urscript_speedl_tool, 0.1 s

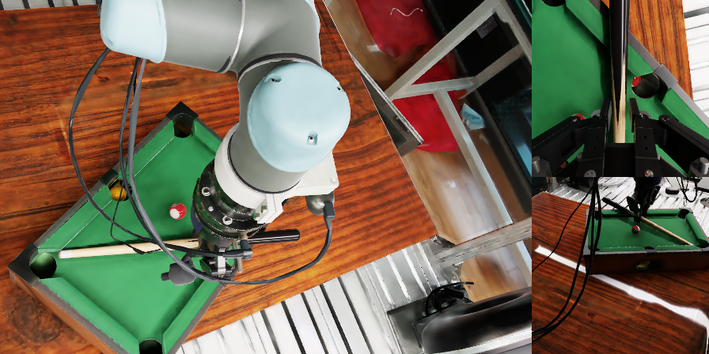R 187 677 224, 8 100 2, 19 0 -98, 25. Camera 762, 35 83 42, 92 -39 0

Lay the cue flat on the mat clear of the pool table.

speedl(in_tool([0.005, 0.001, -0.050, -0.01, -0.07, 0.00]), a=5)
rq_move(255)
